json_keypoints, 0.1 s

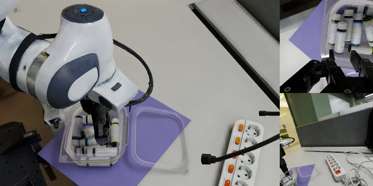R 324 104 115, 0 -6 -100, 35 93 -6, 30. Camera 185 -363 864, 28 56 -78, 90 -45 0
{"arm": {"points": [324.1, 111.9, 234.8, 315.3, 80.8, 116.5, 332.9, 127.8, 113.6]}}

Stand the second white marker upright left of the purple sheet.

{"arm": {"points": [302.3, 120.2, 238.5, 296.0, 93.6, 118.9, 315.2, 140.8, 118.3]}}
